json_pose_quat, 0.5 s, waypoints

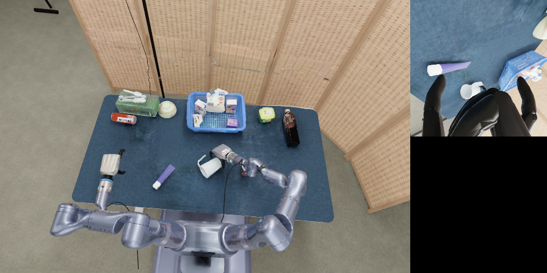R 422 -52 43, -45 36 -82, 76 64 -14, 89, tips -37 79 129, -49 152 135, -46 76 90, -56 72 72, -63 75 51. L 348 431 176, 41 -54 -73, 89 4 46, 96, tips 30 74 132, 43 155 135, 39 78 82, 46 79 64, 56 80 46. Camera -110 17 1359, 47 1 -88, 4 -100 2
{"right": {"position": [0.422, -0.052, 0.043], "rotation": [0.297, -0.421, -0.855, -0.064], "gripper": 0.089, "thumb": [-0.037, 0.079, 0.129], "index": [-0.049, 0.152, 0.135], "middle": [-0.046, 0.076, 0.090], "ring": [-0.056, 0.072, 0.072], "little": [-0.063, 0.075, 0.051]}, "left": {"position": [0.348, 0.431, 0.176], "rotation": [0.363, 0.691, 0.625, -0.034], "gripper": 0.096, "thumb": [0.030, 0.074, 0.132], "index": [0.043, 0.155, 0.135], "middle": [0.039, 0.078, 0.082], "ring": [0.046, 0.079, 0.064], "little": [0.056, 0.080, 0.046]}}

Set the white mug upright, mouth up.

{"right": {"position": [0.437, -0.063, 0.104], "rotation": [0.248, -0.425, -0.869, -0.057], "gripper": 0.096, "index": [-0.049, 0.151, 0.135]}, "left": {"gripper": 0.095}}
